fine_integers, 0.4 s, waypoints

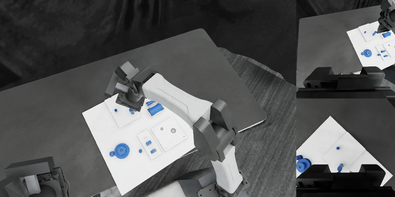R 428 -78 58, 21 30 -93, 77 -64 -3, 30. L 239 236 173, 54 -15 -83, -26 -97 0, 30. Camera 147 0 762, 38 -18 -91, -43 -90 0
42847,-7831,5787,-26442,-12323,-4731,3002,23927,23601,17329,29028,-3844,8979,2992

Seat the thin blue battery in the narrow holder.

43529,-4895,7049,-28472,-9442,-5439,3016,23931,23599,17299,29046,-3996,8859,3158
